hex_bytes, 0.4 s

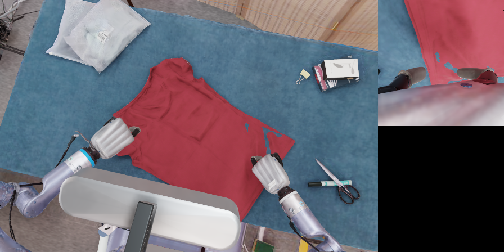R 260 1025 97, 20 94 28, -74 -4 67, 48, tips -9 94 128, -20 138 143, -22 84 85, -39 81 76, -54 84 60. L -207 936 180, 0 98 20, 86 -10 50, 55, tips 6 93 129, 21 143 143, 25 83 89, 39 87 72, 55 87 60. Camera 1093, 0 98 22, 100 0 0

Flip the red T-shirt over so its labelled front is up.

8FE7247C579780876C60D7F77DC82A8048388028008008008008008008008008009816297A57DE7AF7664C280C7D582F7F98437FF800800800800800800800800800
